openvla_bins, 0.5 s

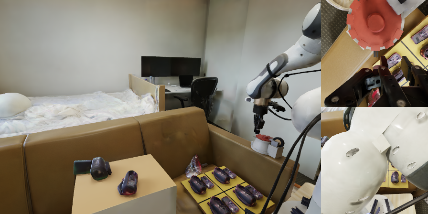R 584 146 943, 1 97 25, -33 24 -91, 25. Camera 776, 0 -96 -28

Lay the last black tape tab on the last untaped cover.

134 138 136 129 128 128 73
